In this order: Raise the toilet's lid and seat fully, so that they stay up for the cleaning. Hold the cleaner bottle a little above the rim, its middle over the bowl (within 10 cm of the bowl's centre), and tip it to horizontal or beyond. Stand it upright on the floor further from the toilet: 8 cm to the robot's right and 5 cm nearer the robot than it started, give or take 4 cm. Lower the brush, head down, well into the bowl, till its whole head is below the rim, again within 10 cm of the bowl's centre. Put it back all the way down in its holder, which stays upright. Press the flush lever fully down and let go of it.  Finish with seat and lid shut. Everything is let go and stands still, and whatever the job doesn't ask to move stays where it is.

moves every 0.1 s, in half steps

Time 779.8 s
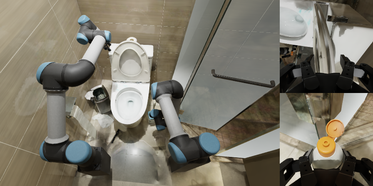C557 R584856412564573526536502407057 L441709500546588511489494599056

R508514500
R506514498
R506514498
R506512498
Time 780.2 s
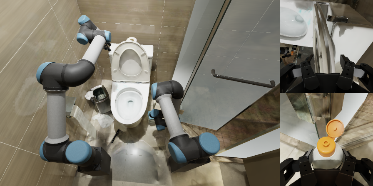C557 R585857413564573526536502407057 L441709500546588511489494599056

R506512498
R506512498
R506512498
R506512498
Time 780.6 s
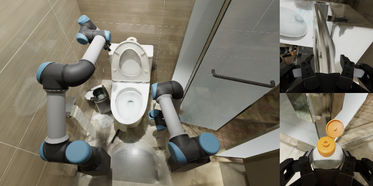C557 R585858413564573526536502407057 L441709500546588511489494599056

R506512498
R506512498
R506512498
R506510498
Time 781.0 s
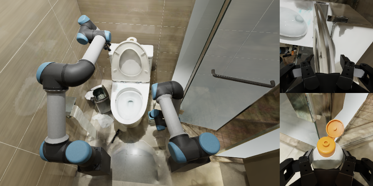C557 R585859413564573526536502407057 L441709500546588511489494599056

R504508496
R504508496
R504506496
R504506496
R502504496
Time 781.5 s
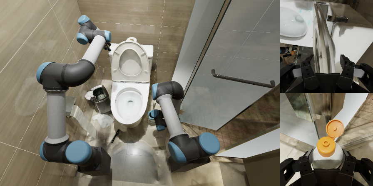C557 R586859413564573526536502407057 L441709500546588511489494599056

R502504496
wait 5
R502502504
R506504504
R508506506
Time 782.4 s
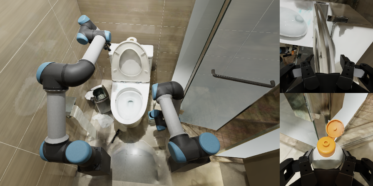C557 R586860413564573525536501407057 L441709500546588511489494599056

R508506506
R508506506
R508506506
R508504506
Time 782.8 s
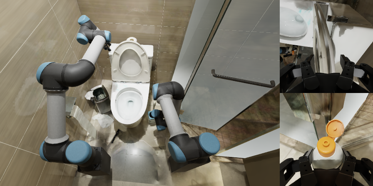C557 R587861414564573525536501407057 L441709500546588511489494599056

R508504506
R508504506
R506504504
R504502504
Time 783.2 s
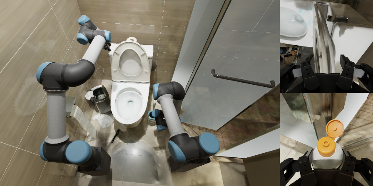C557 R588861414564573525536501407057 L441709500546588511489494599056

R504502504
R506502506
R506502506
R506502506
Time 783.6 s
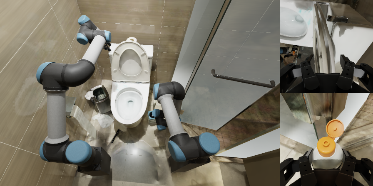C557 R589861415564573525536501407057 L441709500546588511489494599056

R506502504
R506500504
R506500504
R504500504
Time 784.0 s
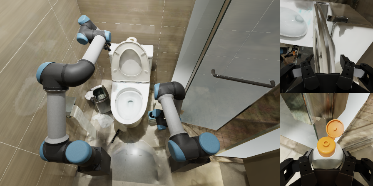C557 R590862415564573525536501407057 L441709500546588511489494599056

R502502504
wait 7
R500500500502500500490
R500500500504500498490
R502498500
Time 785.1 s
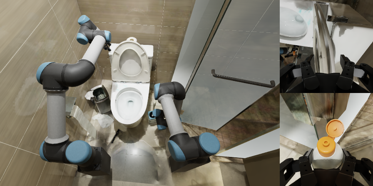C557 R590862416564572526536502407057 L441709500546588511489494599056

R502498500506500496490
R500498500506500496490
R500500500504500496490
hold
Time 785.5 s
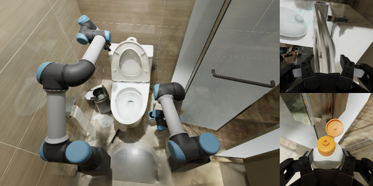C557 R590862416565571527536503407057 L441709500546588511489494599056

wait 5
R498498500
R498496502
R496496502
R496496504
R496496504
R496498506
R496498506
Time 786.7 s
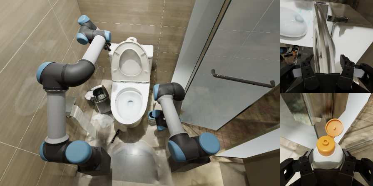C557 R590862416565571528536503407057 L441709500546588511489494599056

R496498504
R498498504
R498498504
R498498504
R498498504
R498498504
R498498504
R498498504
R498494504
R498490504
R496490504
R496490506502500498490
R496490508
R496492508504500496490
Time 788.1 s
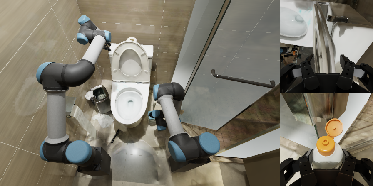C557 R589861416566570528536503407056 L441709500546588511489494599056

R496492508
R498492506
R498494504
R500494502
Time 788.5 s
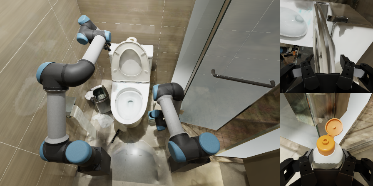C557 R589861417566569529536504407056 L441709500546588511489494599056

R500496502
hold
hold
hold
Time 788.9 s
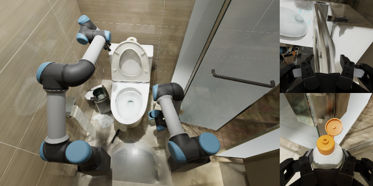C557 R589860417567569529536504407056 L441709500546588511489494599056

hold
R500500502
R502502502
R502504502
R502506500
R502508500
R502508498
R502508496
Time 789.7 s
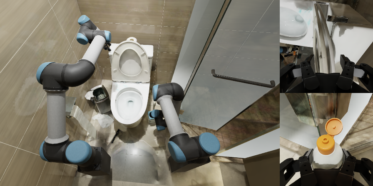C557 R589861417567569529536505407056 L441709500546588511489494599056

R502506496
R502506496500500502523
R502504496498500502523
R502504496500500502523
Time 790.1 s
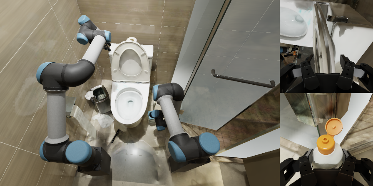C557 R589861417566569529536505407058 L441709500546588511489494599056

R502502496498500500523
R500502496500500500521
R500502498500500500505
hold
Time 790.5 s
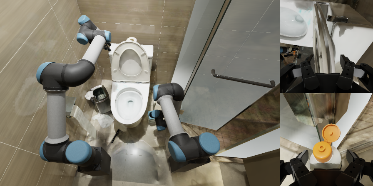C557 R590861417566569529536505407079 L441709500546588511489494599056

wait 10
R498500500498500500500
R496502500496498500500
R494502500
R492502502496496500500
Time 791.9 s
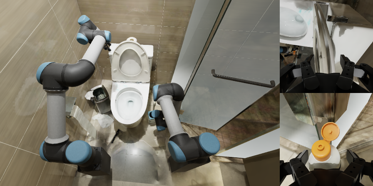C557 R589862417566569528536504407080 L441709500546588511489494599056

R492500504496496500500
R492498504
R492498506496498500500
R492498506496498500500
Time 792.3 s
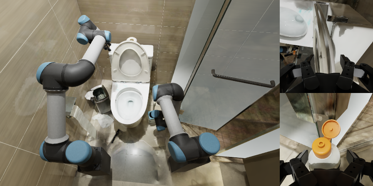C557 R589862416566570528537502407080 L441709500546588511489494599056

R492498506496498500500
R492498507496496502500
R492498507
R494498508
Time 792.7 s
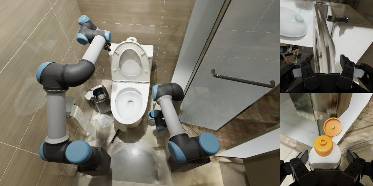C557 R588863416566570527538500407080 L441709500546588511489494599056

R496496506
R496496506
R498496506498498500460
R498496506500500500460
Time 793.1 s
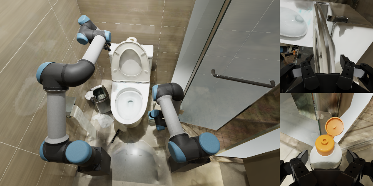C557 R587863417565571527539500408080 L441709500546588511489494599056

R498496504500500500460
hold
R500498500500500500460
R500500498500500500460
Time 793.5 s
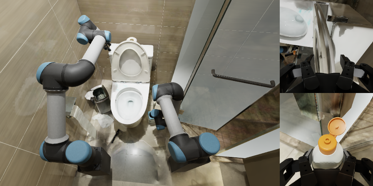C557 R587862417565571527539500408057 L441709500546588511489494599056

R502502498500500500460
R502502498500500500460
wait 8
R500496498
R500490498
R502490494498502500490
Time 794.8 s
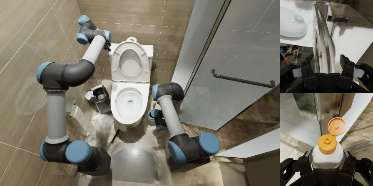C557 R587862417565571527539500408057 L441709500546588511489494599056

R504490494500504500490
R506490494500506500490
R506490496500506500490
R506490498502506500490
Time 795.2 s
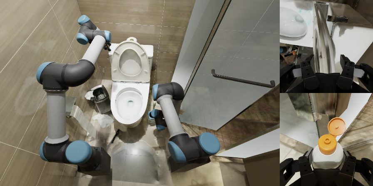C557 R588862415565571526537499407057 L441709500546588511489494599056

R506490500502506498490
R504492502
R506492502
R506492502502504498490
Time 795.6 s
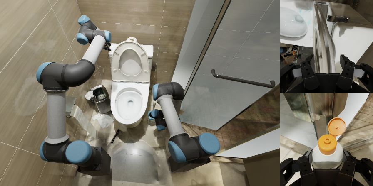C557 R589862415566571524535499407057 L441709500546588511489494599056

R504492502
R504494502504504498490
R504496504504502496490
R504498506504502496490
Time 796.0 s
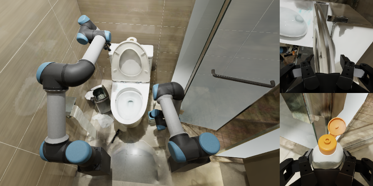C557 R589862415567570524534500406057 L441709500546588511489494599056

R502500506
R500502504
R500502504
hold
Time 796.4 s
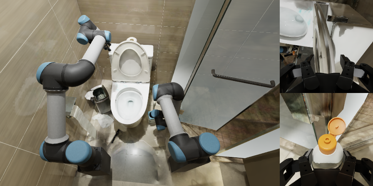C557 R589862415567570524534500406057 L441709500546588511489494599056

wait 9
R498494502
R498488502
R496488504
R494488506
R493488510
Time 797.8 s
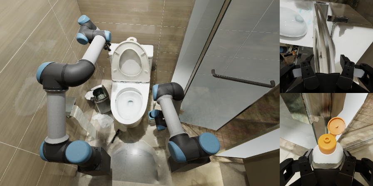C557 R590862415568569524534500406057 L441709500546588511489494599056

R493492510
R495494510
R496496508
R496496508
R496498508
R498500508
R498500506
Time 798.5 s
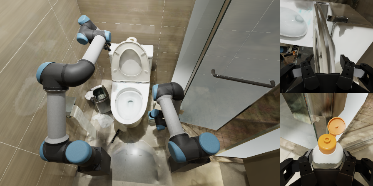C557 R589862415568569524534500406057 L441709500546588511489494599056

R498500506
R498500504
R498500504
hold
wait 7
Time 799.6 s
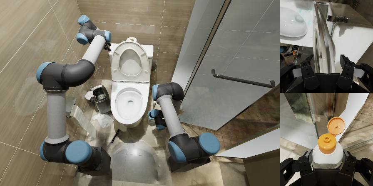C557 R589862416568569525534500406057 L441709500546588511489494599056

R500500500500500498528
R500500500500500498528
R500500500500500498528
R500500500500500500528
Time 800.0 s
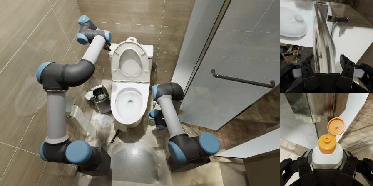C557 R589862416568569525534500406068 L441709500546588511489494599056

R500502498500500500524
R500502498500500500509
hold
hold
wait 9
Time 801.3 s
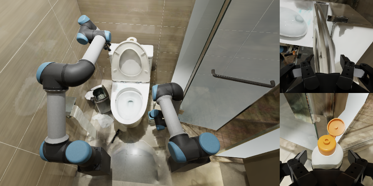C557 R589862416568569525534500406085 L441709500546588511489494599056

R500500500500500500460
R500500500500500500460
R500500500500500500460
hold
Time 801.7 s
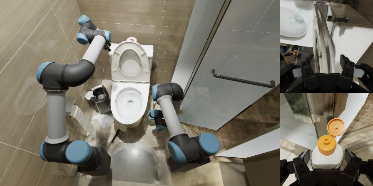C557 R589862416568569525534500406065 L441709500546588511489494599056

R500500500500500500460
R500500500500500502460
R500500500500500502460
R500500500500500502460
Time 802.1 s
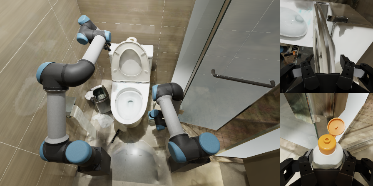C557 R589862416568569525534501406057 L441709500546588511489494599056

R500500500500500500460
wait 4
R500496500
R500492500
R502492498
R502492498
R502496500
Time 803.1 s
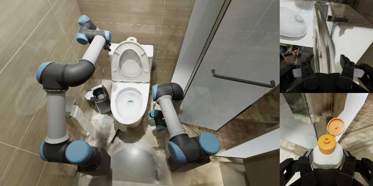C557 R589862415568569525534500406057 L441709500546588511489494599056

R502498502
R502500504502500498490
hold
R502502502
R502502502
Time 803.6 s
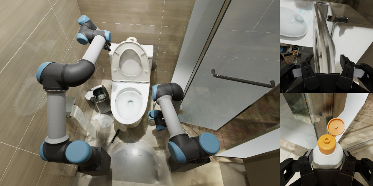C557 R589862415569568525534501406057 L441709500546588511489494599056

R502504500
hold
hold
hold
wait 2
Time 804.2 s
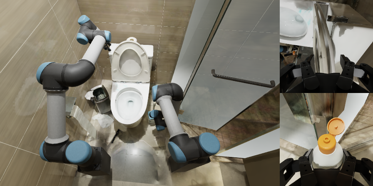C557 R589862415569568526534501406057 L441709500546588511489494599056

R500502500500500502528
R500502500500500502528
R500502500500500502528
R500502500500500502528
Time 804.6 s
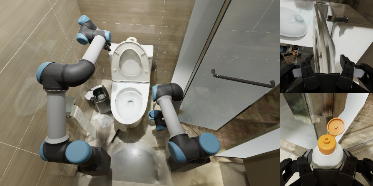C557 R589862416569568526534501406068 L441709500546588511489494599056

R500502500500500500524
R500502498500500500509
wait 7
R496454502
R492408502
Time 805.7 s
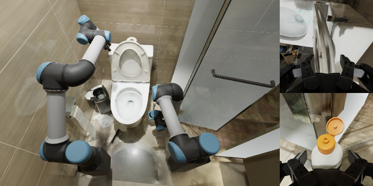C557 R589861415569568526534501406085 L441709500546588511489494599056

R486364505
R482334507
R467322516500504506500
R471360514500504504500
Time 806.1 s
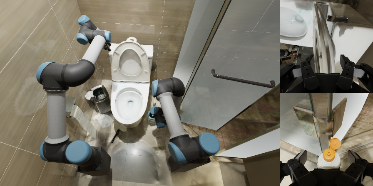C557 R587844416569568525534501406085 L441709500546588511489494599056

R461360522500508508500
R444364531499512512500
R427356542497516518500
R405358546497520520500
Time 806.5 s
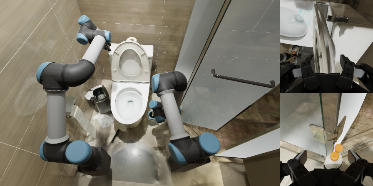C557 R581828419566571522529502404085 L441709500546588511489494599056

R420390535497516518500
R408394534497518518500
R418422523497514514496
R427440518499510512500
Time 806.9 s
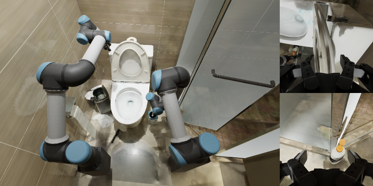C557 R571816423563576516522502403085 L441709500546588511489494599056

R435456512499508510500
R441468508500506508490
R445474507500506506500
R447476507500506506500
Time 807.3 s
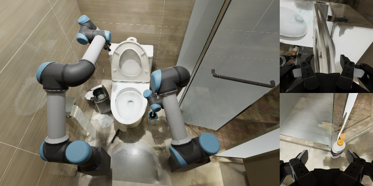C557 R564812424560578514519502402078 L441709500546588511489494599056

R447478507500506506500
R451480507500504504504
R452482505500504504500
R452484505500504504500
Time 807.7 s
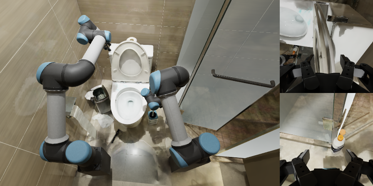C557 R558811425559579512517502402077 L441709500546588511489494599056

R450486505500504504500
R448486503500504504500
R448486503498504504500
R446486503498504504500
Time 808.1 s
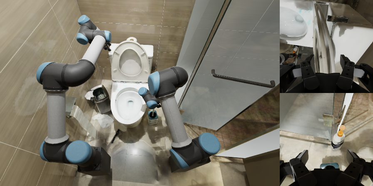C557 R553810425559580510516501401080 L441709500546588511489494599056

R448486503498504504500
R450486503500504504500
R454488501500504504492
R456488501500504504492
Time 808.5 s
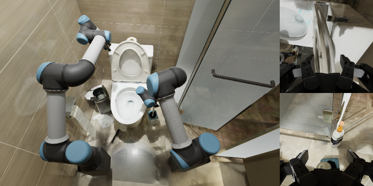C557 R547809425558581509514501401080 L441709500546588511489494599056

R460488502500504504492
R462490502
R466490502
R468490502
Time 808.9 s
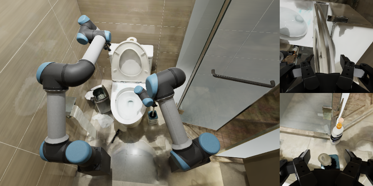C557 R543809424557582508513500401072 L441709500546588511489494599056

R470490502500502502500
R474490502
R476490503
R478490503500502504500
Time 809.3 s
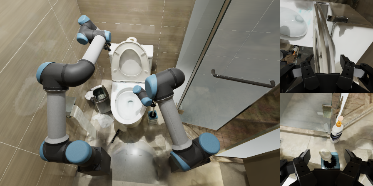C557 R540808424557582507512500401072 L441709500546588511489494599056

R480490503
R480492501
R482492501
R484492501
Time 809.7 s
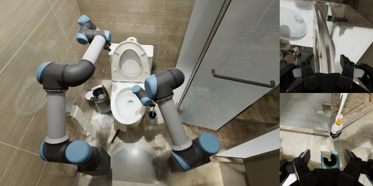C557 R538808424556583506511500401072 L441709500546588511489494599056

R484492503
R486492503
R486492503500502502500
R488492503
